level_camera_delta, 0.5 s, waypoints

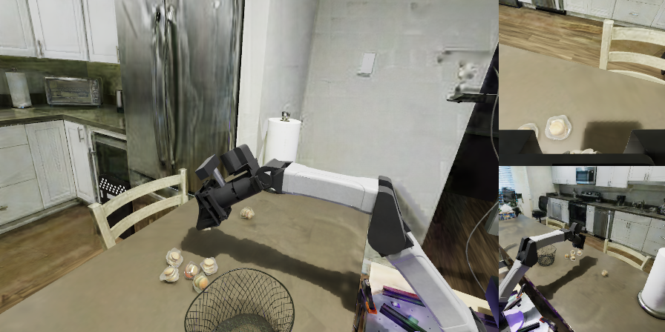R -97 396 596, -80 57 16, 17 -3 98, 28. Camera 499, 2 35 94, 100 -7 0

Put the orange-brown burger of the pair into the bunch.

R486564475497483490496
